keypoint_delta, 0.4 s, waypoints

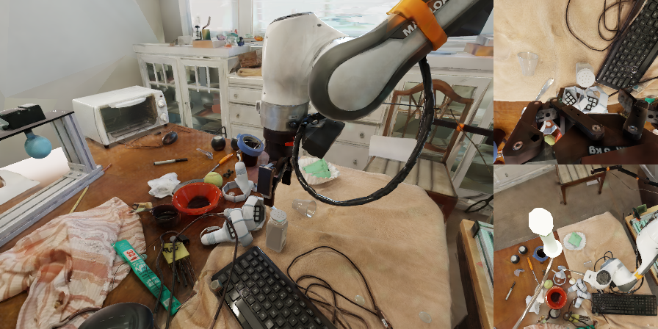R 66 340 440, 0 100 0, -53 0 -85, 87. Camera 516, -1 51 86, 100 1 0

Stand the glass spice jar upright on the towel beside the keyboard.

done
